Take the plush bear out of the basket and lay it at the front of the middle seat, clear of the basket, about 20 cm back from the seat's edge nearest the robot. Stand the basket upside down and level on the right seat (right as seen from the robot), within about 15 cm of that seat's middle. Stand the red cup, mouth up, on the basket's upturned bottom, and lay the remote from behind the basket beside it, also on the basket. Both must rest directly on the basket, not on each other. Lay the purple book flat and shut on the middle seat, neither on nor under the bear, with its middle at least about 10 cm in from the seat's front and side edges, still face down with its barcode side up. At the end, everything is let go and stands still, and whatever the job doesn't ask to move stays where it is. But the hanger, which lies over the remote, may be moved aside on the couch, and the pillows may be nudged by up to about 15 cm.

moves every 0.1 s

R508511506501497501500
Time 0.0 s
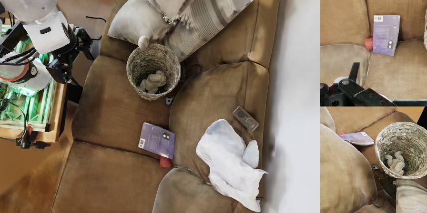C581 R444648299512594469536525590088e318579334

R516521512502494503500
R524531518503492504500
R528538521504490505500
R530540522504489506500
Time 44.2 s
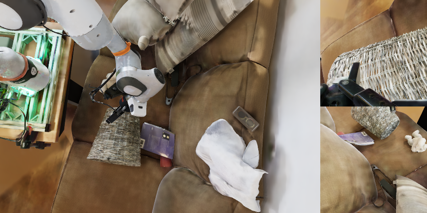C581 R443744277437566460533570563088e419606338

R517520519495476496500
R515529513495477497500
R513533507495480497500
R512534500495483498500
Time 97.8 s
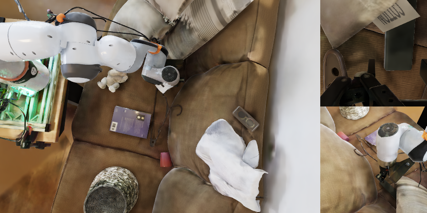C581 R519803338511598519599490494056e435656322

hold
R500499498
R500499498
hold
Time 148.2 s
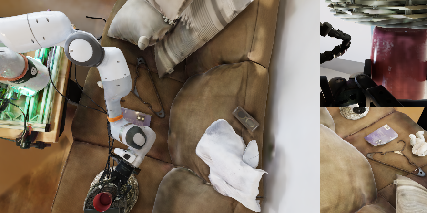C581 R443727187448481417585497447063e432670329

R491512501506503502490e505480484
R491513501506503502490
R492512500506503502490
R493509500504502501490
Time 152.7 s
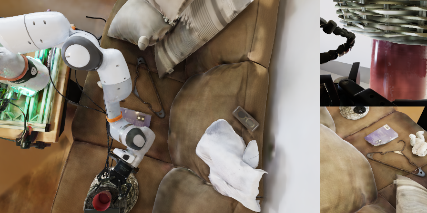C581 R441730187446484417584501446088e433666326

R509498514
R516496525e502482506
R521495535e503477510
R524483540
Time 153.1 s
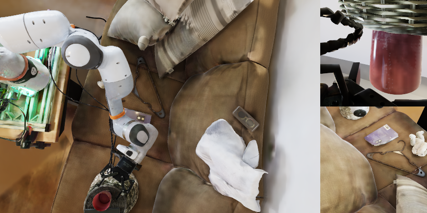C581 R445730193446483418584501445088e433665328

R525470540
R523452538
R519441536503500500500
R513439532504500501500e497435525
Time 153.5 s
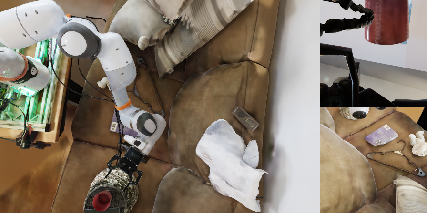C581 R454718203446482418584498446088e434657334

R508441529504500501500e495437523
R502454523504500501500
R498465518504500501500
R495479513504500502500
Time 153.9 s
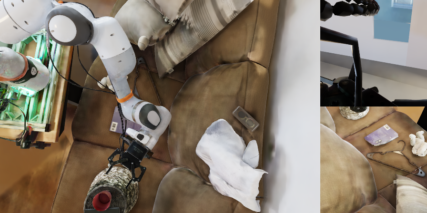C581 R457705208445484418583498445088e433646338

R494488508503499502500
R494493506503499503500
R495495504502499503500
R496495504502499503500
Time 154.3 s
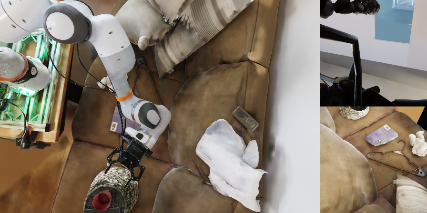C581 R456704209445484418583499444088e433644339

R497495504502498502500
R498496505502499501500
R498498504
R499500503
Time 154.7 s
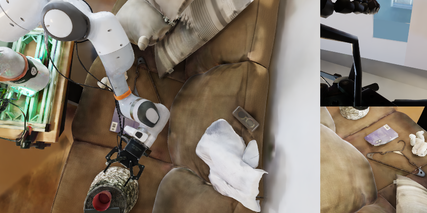C581 R456702210446483418583501445088e432642340

hold
R500502498
R501502497
R501502497
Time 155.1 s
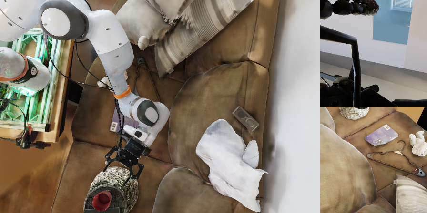C581 R456702211446485417583501445088e432640340

R501502497
R501501497
R501501498
R501501498
R501501498
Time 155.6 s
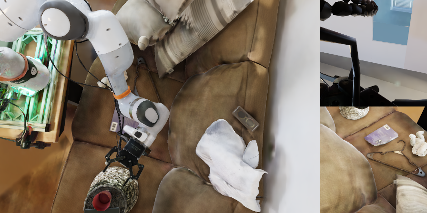C581 R455703210446485417583501445088e432640340

R502500499
R502500499
R502500500
R502500500
R502500500
R502500500
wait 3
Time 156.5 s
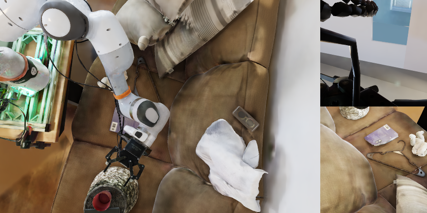C581 R456703210446485417584501445088e432640340

hold
hold
hold
hold
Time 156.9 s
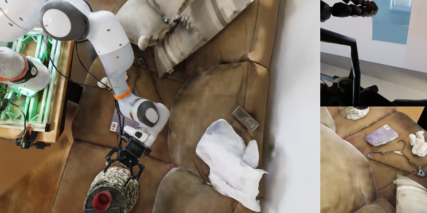C581 R456703210446485417584501445088e432641340

hold
hold
hold
hold
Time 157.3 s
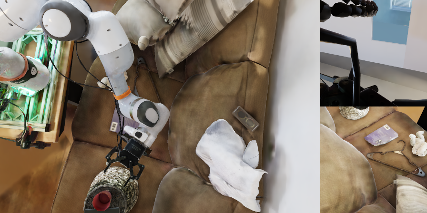C581 R456703210446485417584501445088e432641340

done
